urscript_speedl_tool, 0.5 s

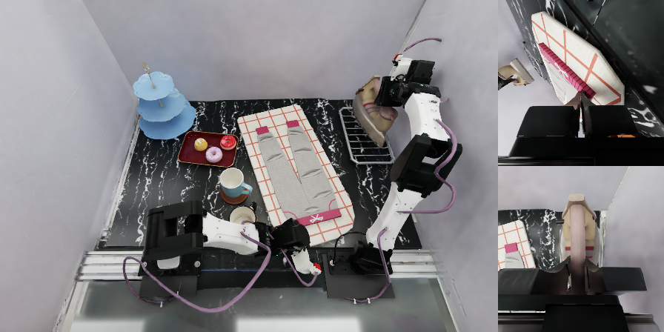R 483 662 678, 0 62 78, 100 1 -1, 26. L 143 807 245, 61 71 35, -62 70 -35, 0. Camera 850, -2 86 51, 100 3 0

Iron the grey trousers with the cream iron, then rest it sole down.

speedl(in_tool([-0.001, 0.000, 0.001, 0.00, 0.00, 0.00]), a=5) # right
rq_move(255) # right
speedl(in_tool([-0.001, 0.000, 0.000, 0.00, 0.00, 0.00]), a=5) # left
rq_move(255) # left
